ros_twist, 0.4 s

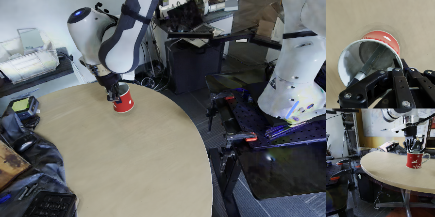R 594 -121 100, -1 -14 -99, 1 99 -14, 5. Camera 420 447 579, 0 -71 -71, -99 10 -11

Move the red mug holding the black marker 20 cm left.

twist: {linear: {x: -0.001, y: 0.032, z: 0.003}, angular: {x: 0.00, y: 0.00, z: 0.00}}
gripper: {position: 0.000}
